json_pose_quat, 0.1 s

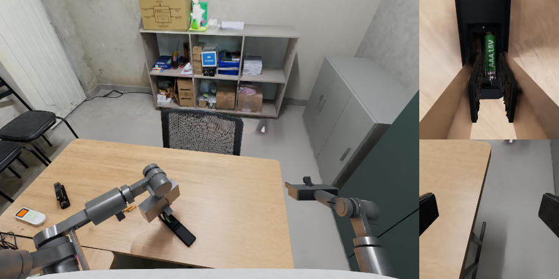R 607 -415 108, 74 2 -68, 2 -100 -1, 94. L 487 196 44, -1 0 -100, -76 65 0, 13. Base. Camera 61 1 901, 74 0 -68, 0 -100 0
{"right": {"position": [0.607, -0.415, 0.108], "rotation": [0.008, -0.916, -0.008, -0.402], "gripper": 0.094}, "left": {"position": [0.487, 0.196, 0.044], "rotation": [0.004, 0.416, -0.909, 0.000], "gripper": 0.013}, "base": [0.000, 0.000, 0.000]}

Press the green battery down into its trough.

{"right": {"rotation": [0.008, -0.915, -0.008, -0.402]}, "left": {"position": [0.491, 0.203, 0.047], "rotation": [-0.023, 0.415, -0.910, -0.010], "gripper": 0.010}}
